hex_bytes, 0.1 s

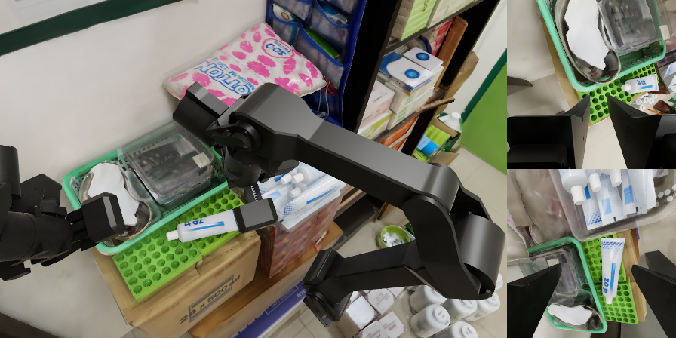R -28 488 344, -11 93 35, 30 36 -88, 86. L -263 496 243, 17 89 43, 92 -30 26, 21. Camera 657, 0 79 61, 100 0 0

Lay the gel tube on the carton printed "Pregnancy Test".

79988780F7D481A7D6000800800800800800800BE0
